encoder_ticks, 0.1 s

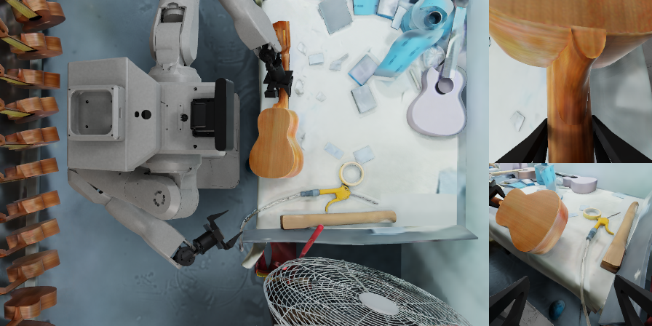R joints 55 12 -45 132 -10 3 73, 160 -334 198, 79 52 -33, 56 -83 2, 89. L joints 10 68 -58 -119 -4 10 20, 358 149 67, 31 -62 -72, -89 7 -45, 43. Camera 185 -120 1992, 1 0 -100, 100 0 1
2670,2182,1538,3550,1929,2079,2884,89,2156,2824,1393,695,2004,2159,2281,43

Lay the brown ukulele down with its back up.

2670,2182,1538,3550,1929,2079,2884,89,2186,2801,1398,716,2056,2180,2386,0
